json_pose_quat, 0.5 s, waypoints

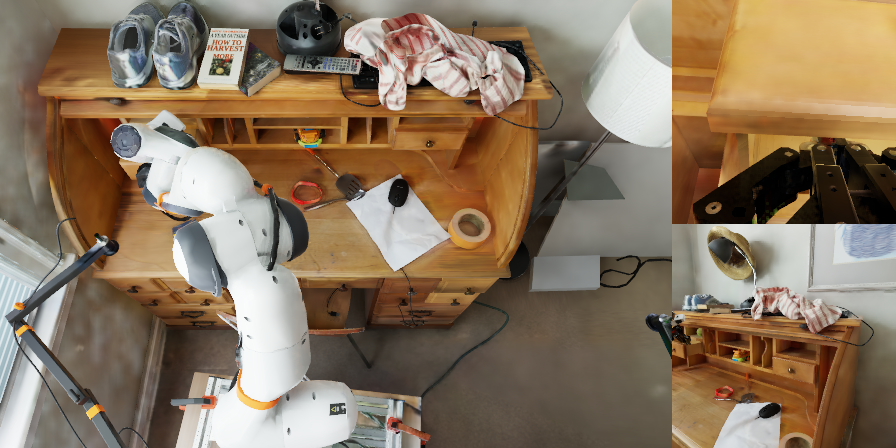R 670 440 210, 56 11 -82, -20 98 0, 6. Camera -31 -91 1218, 45 5 -89, 11 -99 0
{"arm": {"position": [0.670, 0.440, 0.210], "rotation": [0.295, -0.094, 0.950, 0.030], "gripper": 0.006}}

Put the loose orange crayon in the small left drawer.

{"arm": {"position": [0.675, 0.442, 0.204], "rotation": [0.305, -0.089, 0.948, 0.028], "gripper": 0.000}}
